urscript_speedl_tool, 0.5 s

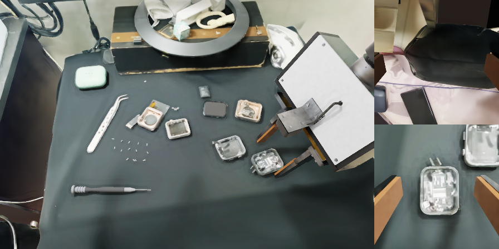R 128 392 177, -40 91 -15, -34 1 94, 53. L -434 352 33, -7 96 28, 98 1 20, 74. Camera 433, 0 87 50, 100 0 0

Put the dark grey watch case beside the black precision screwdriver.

speedl(in_tool([0.042, 0.044, 0.016, 0.00, 0.00, 0.00]), a=5) # right
rq_move(71) # right
speedl(in_tool([0.000, 0.000, 0.000, 0.00, 0.00, 0.00]), a=5) # left
rq_move(0) # left
